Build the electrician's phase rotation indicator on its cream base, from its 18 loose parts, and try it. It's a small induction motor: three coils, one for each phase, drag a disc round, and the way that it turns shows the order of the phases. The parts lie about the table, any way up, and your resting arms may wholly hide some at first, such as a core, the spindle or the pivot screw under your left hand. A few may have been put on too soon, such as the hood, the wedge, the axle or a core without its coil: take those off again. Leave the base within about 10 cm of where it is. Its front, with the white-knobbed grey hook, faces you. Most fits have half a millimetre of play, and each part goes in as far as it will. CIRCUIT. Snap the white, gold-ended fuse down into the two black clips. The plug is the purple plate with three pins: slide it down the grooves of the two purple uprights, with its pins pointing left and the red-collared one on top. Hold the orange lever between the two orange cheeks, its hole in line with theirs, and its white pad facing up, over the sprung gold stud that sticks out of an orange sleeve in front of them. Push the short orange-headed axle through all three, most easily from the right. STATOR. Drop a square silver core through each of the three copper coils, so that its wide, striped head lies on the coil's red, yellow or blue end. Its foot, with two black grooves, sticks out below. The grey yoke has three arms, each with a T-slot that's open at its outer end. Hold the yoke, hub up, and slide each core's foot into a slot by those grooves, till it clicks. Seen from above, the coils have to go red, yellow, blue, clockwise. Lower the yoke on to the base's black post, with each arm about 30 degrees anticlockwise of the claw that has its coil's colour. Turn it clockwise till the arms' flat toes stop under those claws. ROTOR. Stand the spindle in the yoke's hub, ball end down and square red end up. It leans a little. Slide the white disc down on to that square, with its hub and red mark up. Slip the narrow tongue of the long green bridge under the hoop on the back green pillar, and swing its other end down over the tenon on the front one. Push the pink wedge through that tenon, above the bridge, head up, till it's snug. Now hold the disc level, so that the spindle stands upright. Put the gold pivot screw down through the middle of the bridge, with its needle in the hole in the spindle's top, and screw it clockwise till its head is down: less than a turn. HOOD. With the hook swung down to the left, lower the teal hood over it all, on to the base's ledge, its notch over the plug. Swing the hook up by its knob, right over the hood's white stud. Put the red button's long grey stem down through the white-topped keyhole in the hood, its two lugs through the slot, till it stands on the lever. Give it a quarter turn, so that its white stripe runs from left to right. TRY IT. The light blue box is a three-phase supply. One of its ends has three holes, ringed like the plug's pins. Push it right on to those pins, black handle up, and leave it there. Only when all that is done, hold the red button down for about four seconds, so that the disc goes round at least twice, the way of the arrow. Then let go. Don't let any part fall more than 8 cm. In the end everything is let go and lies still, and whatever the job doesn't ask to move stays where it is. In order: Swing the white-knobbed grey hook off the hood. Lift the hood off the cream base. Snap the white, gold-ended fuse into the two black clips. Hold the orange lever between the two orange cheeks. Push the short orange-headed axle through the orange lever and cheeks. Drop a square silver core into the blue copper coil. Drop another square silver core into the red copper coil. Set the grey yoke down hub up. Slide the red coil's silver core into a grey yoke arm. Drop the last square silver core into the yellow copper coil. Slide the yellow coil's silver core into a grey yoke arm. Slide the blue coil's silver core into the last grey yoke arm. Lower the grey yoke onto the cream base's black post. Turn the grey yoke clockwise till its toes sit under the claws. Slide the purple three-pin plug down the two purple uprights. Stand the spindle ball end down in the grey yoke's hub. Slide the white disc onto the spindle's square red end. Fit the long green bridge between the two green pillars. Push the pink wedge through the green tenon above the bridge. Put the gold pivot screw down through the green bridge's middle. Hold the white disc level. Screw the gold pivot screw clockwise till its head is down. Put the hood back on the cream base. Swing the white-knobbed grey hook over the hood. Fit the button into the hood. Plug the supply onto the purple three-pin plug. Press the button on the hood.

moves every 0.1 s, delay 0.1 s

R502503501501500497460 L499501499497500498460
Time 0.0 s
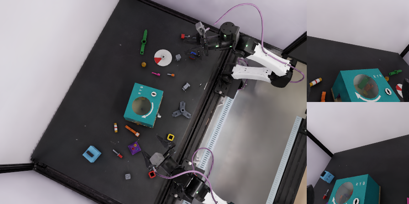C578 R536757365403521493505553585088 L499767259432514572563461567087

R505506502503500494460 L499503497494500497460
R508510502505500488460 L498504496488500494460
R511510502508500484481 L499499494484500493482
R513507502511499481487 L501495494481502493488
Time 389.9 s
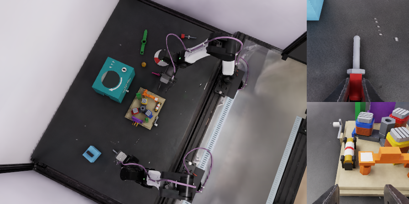C578 R514831333459537417410497543040 L459842247439561550564500577010

L501500500500500500491
L501500500500500500491
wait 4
L501491500
L501482500
L501468500
L499455500
L499449500
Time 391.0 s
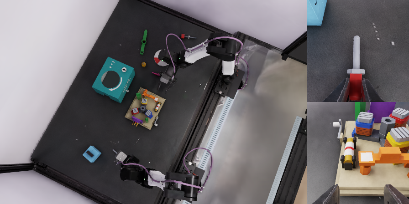C578 R514831333459537417410497543040 L458835247437560550564502577010

L504451499500500497491
L509464498502499490491
L511475497504499485491
L513478500507498479491
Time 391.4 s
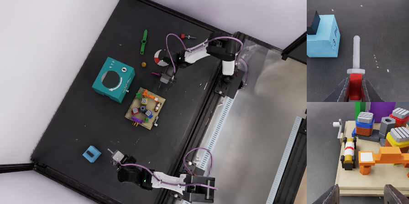C578 R514831333459537417410497543040 L456819247435557551564503577010

L515477503511498475491
L519475510514497473491
L522476517515496471491
L526485523515495469491
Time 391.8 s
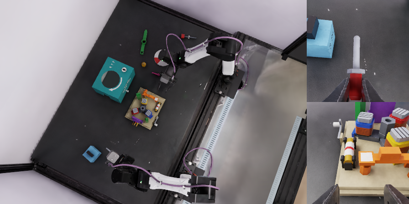C578 R514831333459537417410497543040 L456809249445563554559484579010

L528491527514495468491
L528497529514495467491
L527501527513494466491
L525502526511493466491
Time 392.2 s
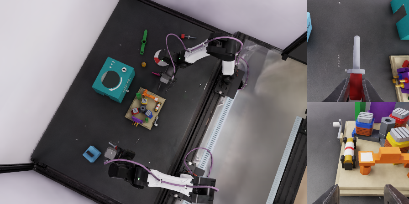C578 R514831333459537417410497543040 L461806257459568560548461578010

L524500526511493466491
L523500526509492467491
L523501526509492467491
L524501525507491467491
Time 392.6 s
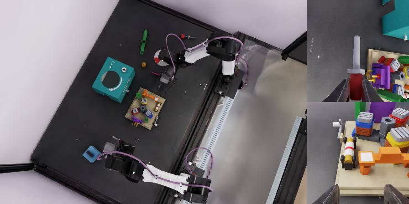C578 R514831333459537417410497543040 L465806265473572563530444577010

L524501525506491467491
L523500524505491467491
L522500523504491467491
L522500523503491466491
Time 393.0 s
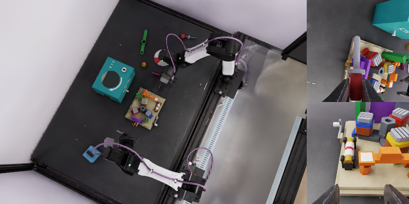C578 R514831333459537417410497543040 L469806273487575565508435576010

L523500523502490466491
L524499523501490466491
L525499522500490466491
L525498522498490466491
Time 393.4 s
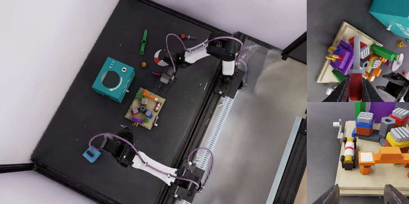C578 R514831333459537417410497543040 L472806281501576565484436575010

L525498522497490466491
L525498522496490466491
L526498522495489466491
L526499522493489466491
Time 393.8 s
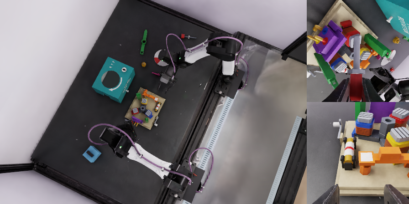C578 R514831333459537417410497543040 L475806288512576564464443574010

L527498522492489466491
L527498523491489466491
L527499522490489466491
L528499523488489466491
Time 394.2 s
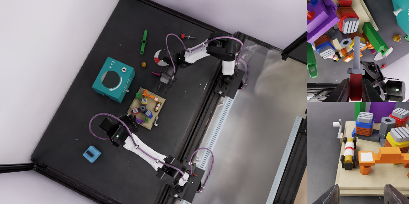C578 R514831333459537417410497543040 L479806297525575561445459573010

L529500524487489466491
L529501523487489468491
L528502520488490471491
L523501510490492477491
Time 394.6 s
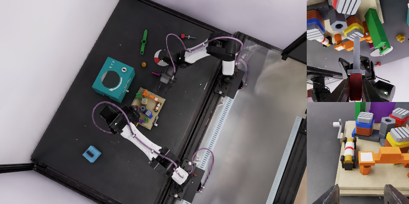C578 R514831333459537417410497543040 L484807307536573557432479570010

L517504503492494481491
L514506499494495484491
L512505497495497487491
L511507497497498489491
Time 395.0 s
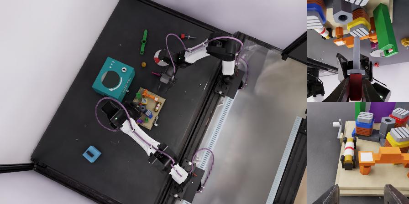C578 R514831333459537417410497543040 L486810311541572555426492567010

L511508496498499490491
L511509496498500491491
L512513495498500491491
L512515495497500491491
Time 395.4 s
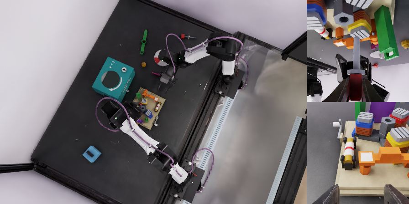C578 R514831333459537417410497543040 L486810311542572555425492566010

L512516495497500491491
L512513495498500491491
L512511495498500491491
L512508494498500491491
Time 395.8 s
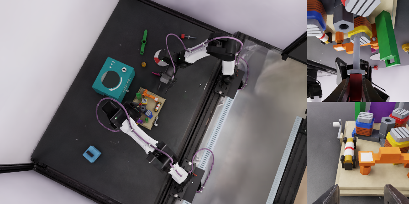C578 R514831333459537417410497543040 L486813311542572555425493566010

L512506495498500491491
L512505494498500491491
L513506494498500491491
L511505494498500492491
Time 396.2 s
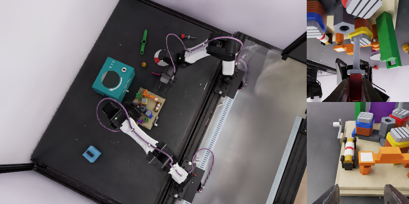C578 R514831333459537417410497543040 L487814311543571555425494566010

L508503496498500494491
L505501497498500496491
L503499497
L501499498
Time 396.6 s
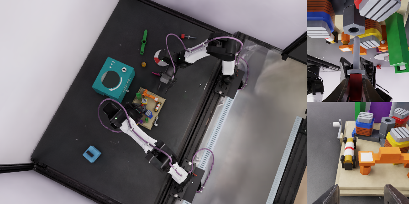C578 R514831333459537417410497543040 L489815310547570554425499566011

hold
hold
L498499501
L498498501
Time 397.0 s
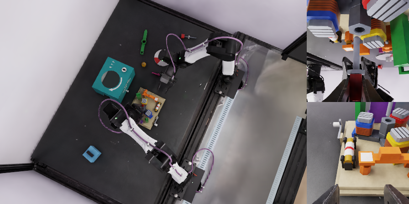C578 R514831333459537417410497543040 L489815309548570554425501566011

L498499501
L498498501
L498498501
L498498501
L498498501
L498499501
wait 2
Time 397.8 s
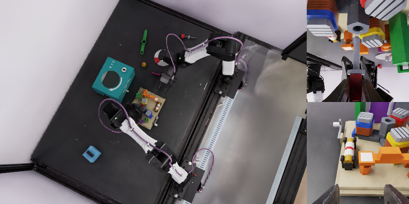C578 R514831333459537417410497543040 L489815310547570554425500566011

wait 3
L499502500499500501491
L499504500
L499505500
L498506500
L498507500
L498509500
L498511500
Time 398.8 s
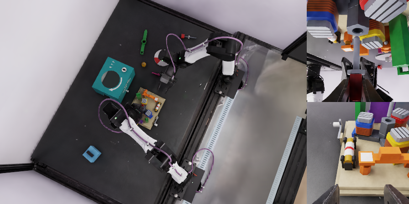C578 R514831333459537417410497543040 L489816310548570554425500566011

L499513500
L499515499
L501516498
L502518497
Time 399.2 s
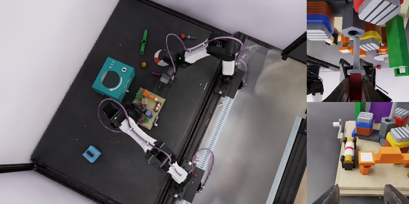C578 R514831333459537417410497543040 L488817310547570554425499566011

L502518496
L502517497
L501518497
L501518497
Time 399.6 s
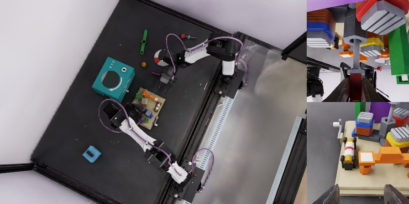C578 R514831333459537417410497543040 L489819310547570554425500566011

L501516497
L501515497
L501515497
L501515498
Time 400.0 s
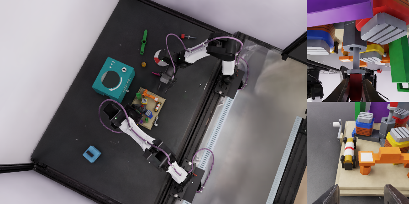C578 R514831333459537417410497543040 L489821310547570554425500566011

L501516498
L502515498
L501514497
L501512497
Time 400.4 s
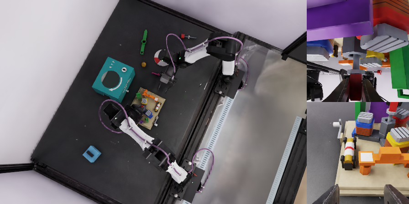C578 R514831333459537417410497543040 L488823310547570554425500566011

L501510497
L502510498
L502509498
L501508498
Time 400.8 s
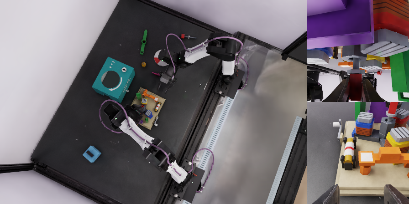C578 R514831333459537417410497543040 L489824310547570554425500566011

L501505498
L500502499
hold
hold
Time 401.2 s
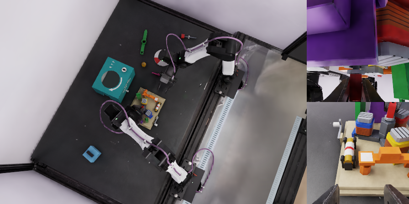C578 R514831333459537417410497543040 L489826310547570554425500566011

hold
L500500499500500500526
L500500500500500501526
L496497496500500501523
L492494492
